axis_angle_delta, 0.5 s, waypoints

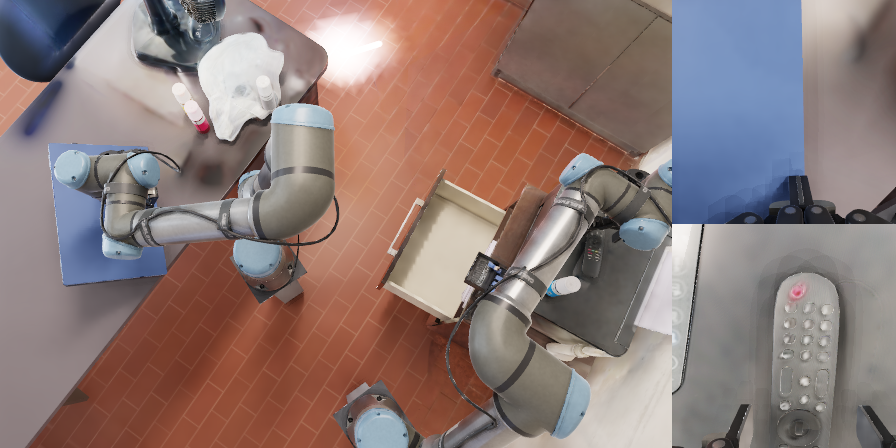R 721 -190 846, -13 -11 -98, 67 -74 0, 70. L -164 535 799, 16 -7 -98, 91 -37 18, 0. Camera 32 -33 2105, 13 19 -97, 82 -57 0

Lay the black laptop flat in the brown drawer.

right position: -3.4 -0.6 11.7; rotation: 0.58 -0.74 0.33 0.1
left position: 0.0 0.0 0.0; rotation: -0.52 -0.85 -0.02 0.1
